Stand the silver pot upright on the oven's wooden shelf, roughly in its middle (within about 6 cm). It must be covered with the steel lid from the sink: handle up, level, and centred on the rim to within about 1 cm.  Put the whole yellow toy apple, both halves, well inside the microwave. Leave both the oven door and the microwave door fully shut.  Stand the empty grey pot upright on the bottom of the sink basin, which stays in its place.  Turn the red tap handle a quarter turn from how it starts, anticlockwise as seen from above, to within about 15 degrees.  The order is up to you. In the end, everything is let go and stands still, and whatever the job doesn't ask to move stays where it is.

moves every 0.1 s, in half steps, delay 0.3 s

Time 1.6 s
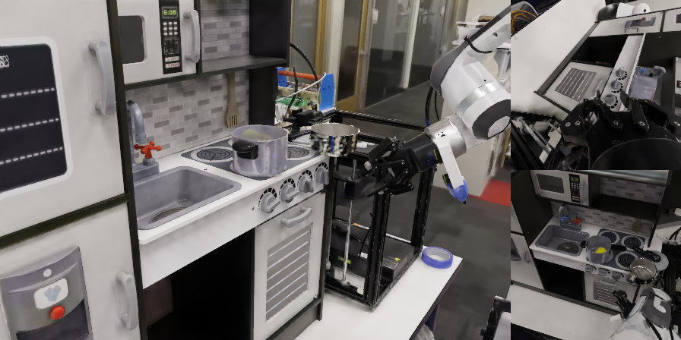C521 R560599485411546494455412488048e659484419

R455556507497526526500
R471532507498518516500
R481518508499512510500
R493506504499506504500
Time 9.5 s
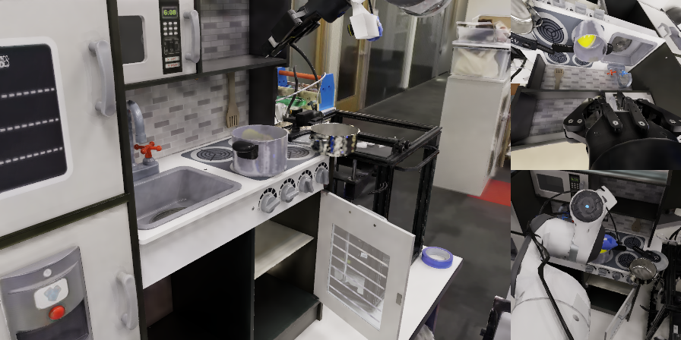C521 R506523476429565527458492410036e655483406

R454464500509504504500
R469474498506504502500
R488488499
R496494499
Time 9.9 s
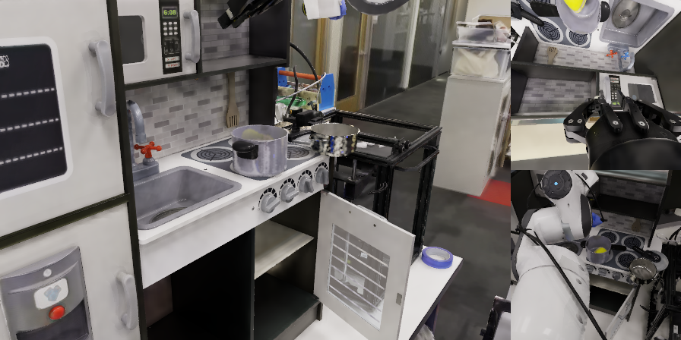C521 R489511475428558537453499412036e645485412

hold
hold
hold
hold
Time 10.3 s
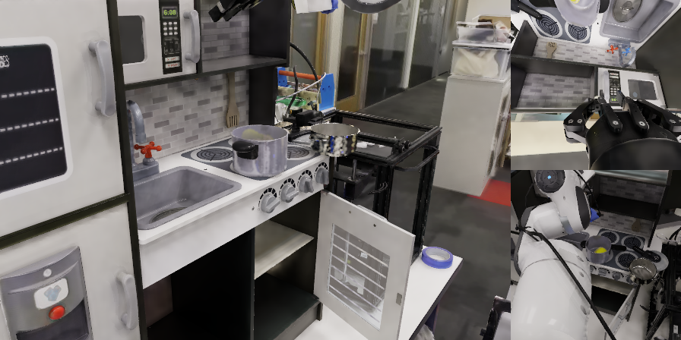C521 R486509475428558539452500412036e642485414

R493504502
R486510507
R465526516
R450534524
R448534526499498502495
R457526524501498502495
R471516515502500501493
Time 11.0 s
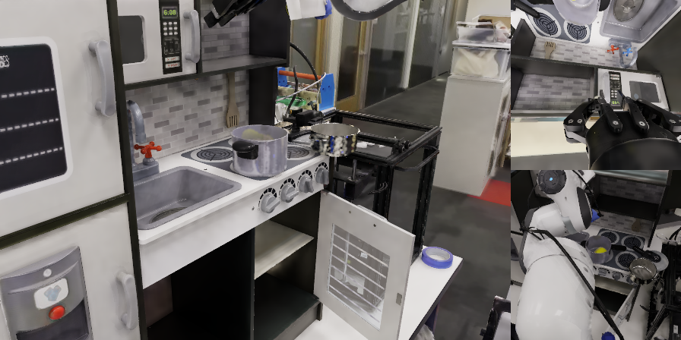C521 R482512477428558539452500412036e639487417

R479512509
R488504505500500500470
R495500505500500500472
R498500501500500500476
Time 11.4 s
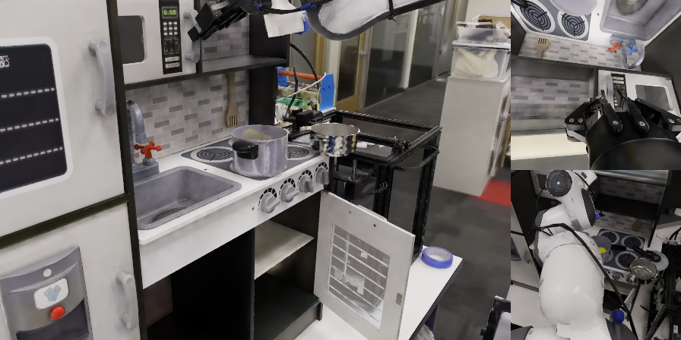C521 R474518481428557539453500412029e632490423

R498500499500500500483
R498500499500500500483
R498500499500500500483
R506500491500504500490
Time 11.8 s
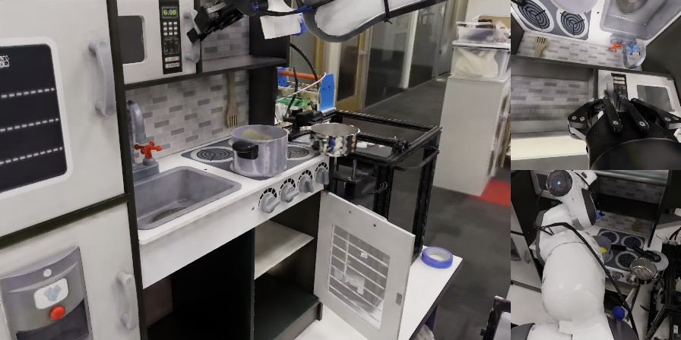C521 R473519482428557539453500412017e631490424

R515500481498508499490
R537500454499516498490
R551500433499522496490
R559502410499528496490
R554500403499530496490
R543500398499530498490
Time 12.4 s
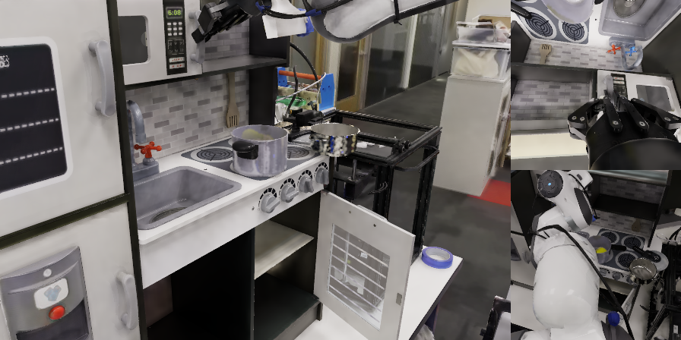C521 R478519477431558544446499416017e634489420

R536502394497530497490
R524502391497528497490
R517502389497530495490
R504502398497528495490
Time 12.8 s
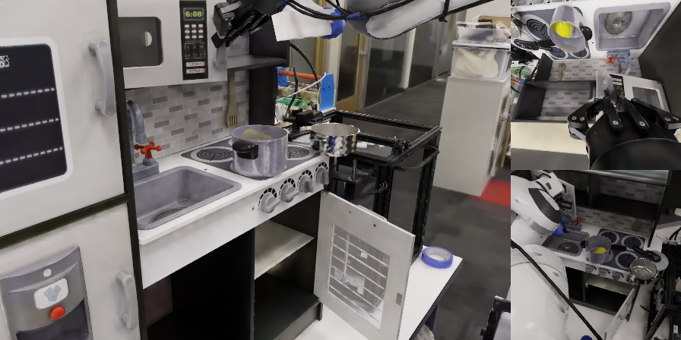C521 R488519457444561557429500430017e642485410

R497502408497526495490
R492502442499516498490
R493502463499510498490
R493502486498502499527
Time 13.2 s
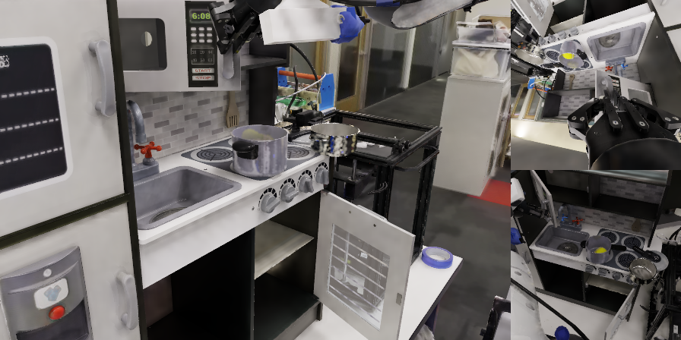C521 R492518436458563565416500446018e639486406

R494502490500500500527
R495502495500498500527
R500500500500502500519
R502498501500502500510
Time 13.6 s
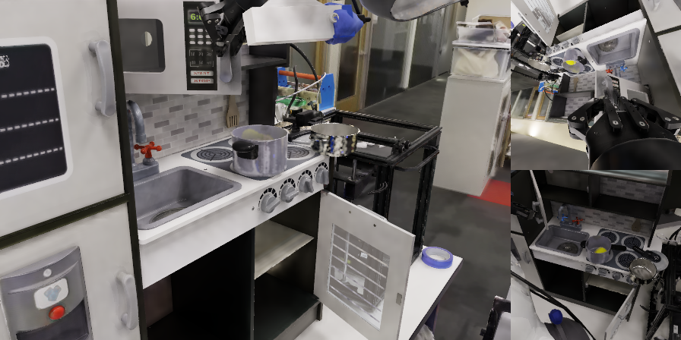C521 R491519429463564567412500452022e633488407

hold
hold
hold
hold
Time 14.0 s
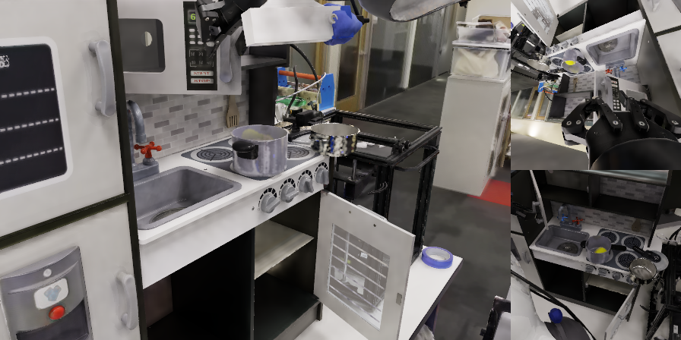C521 R491519429463564567412500452045e632488407

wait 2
R504492491
R509484482
R522470471
R533464467498498499500
R553480495491496494506
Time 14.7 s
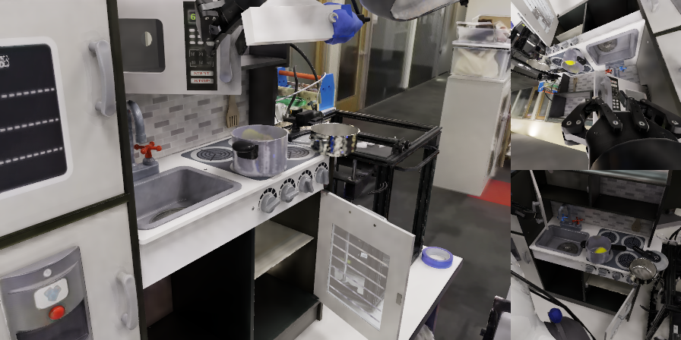C521 R491518428463564567412500452045e633488406

R564500523484494490506
R580522564476492488514
R589530577472488487510
R582550596467492483517
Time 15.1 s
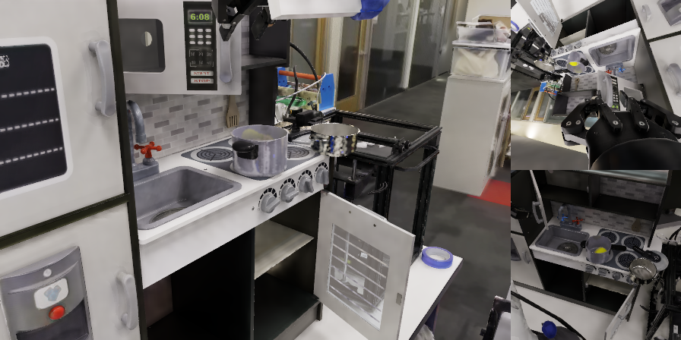C521 R499513424464568565413501451049e639486404

R560562602465496483509
R518580612462504480510
R497584615463508482500
R472586608463512482505
